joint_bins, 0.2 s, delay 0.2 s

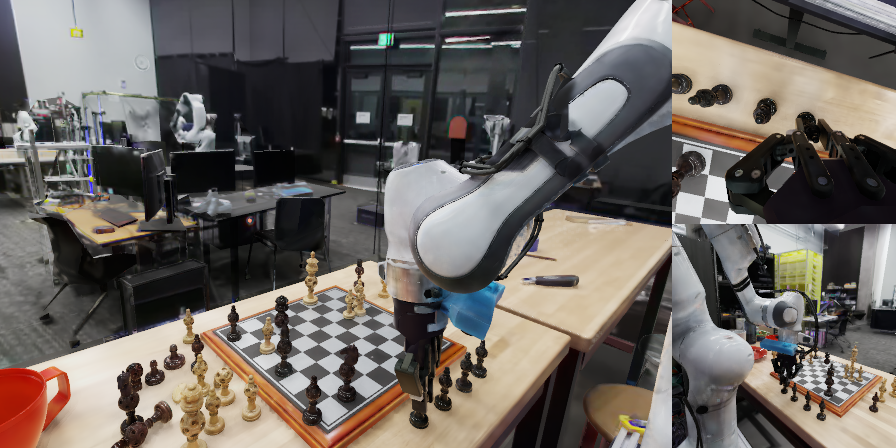R joints 6 -25 7 -167 4 135 -6, 286 62 42, -14 -4 -99, -26 97 0, 20. Camera 50 477 420, 70 -67 -25, -68 -73 4

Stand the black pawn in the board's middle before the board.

127 128 129 128 129 128 128 0
